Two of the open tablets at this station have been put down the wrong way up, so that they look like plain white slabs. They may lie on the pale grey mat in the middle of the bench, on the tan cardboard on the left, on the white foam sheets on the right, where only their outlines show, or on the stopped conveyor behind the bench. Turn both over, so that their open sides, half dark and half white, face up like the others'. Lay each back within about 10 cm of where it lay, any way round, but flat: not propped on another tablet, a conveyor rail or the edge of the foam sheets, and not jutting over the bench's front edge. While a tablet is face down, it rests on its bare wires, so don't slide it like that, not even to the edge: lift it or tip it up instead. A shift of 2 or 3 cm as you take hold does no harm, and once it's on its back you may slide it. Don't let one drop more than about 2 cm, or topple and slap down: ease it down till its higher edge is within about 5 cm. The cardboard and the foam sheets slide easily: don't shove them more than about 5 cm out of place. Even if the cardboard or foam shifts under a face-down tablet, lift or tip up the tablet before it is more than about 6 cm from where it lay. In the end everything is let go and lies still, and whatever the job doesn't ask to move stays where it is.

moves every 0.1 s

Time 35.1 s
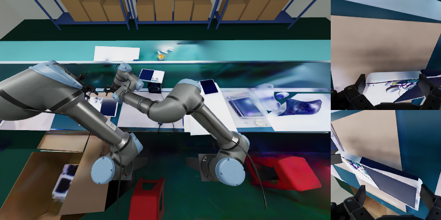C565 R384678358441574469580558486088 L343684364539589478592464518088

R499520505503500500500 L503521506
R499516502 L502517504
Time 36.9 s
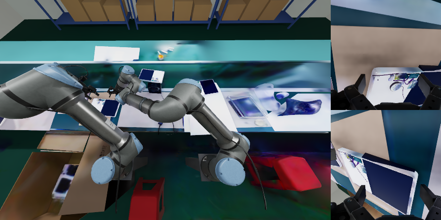C565 R387683359441575470580558487088 L340689366540589478591464518088

hold
hold
R501492500 L498493500
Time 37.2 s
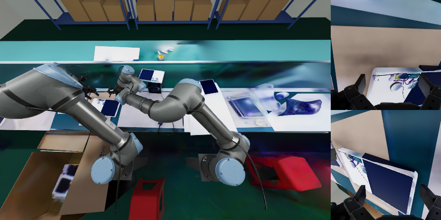C565 R387683359441575470580558487088 L340688366540589479591464518088

R503485500 L497485500
R506465500 L494464500
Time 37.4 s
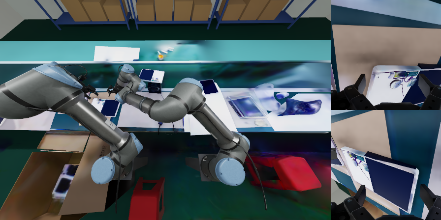C565 R388679359441575470580558487088 L340686366540589478591463518088

R509451500 L491448501
R510444500 L489442501
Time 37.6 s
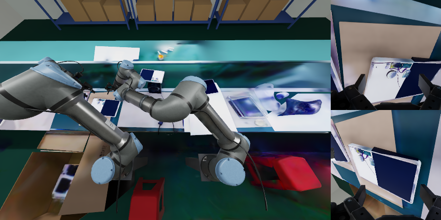C565 R390670359441575470580558487088 L338676366540589478591463518088

R510450499 L491448500
R507465500 L494464500
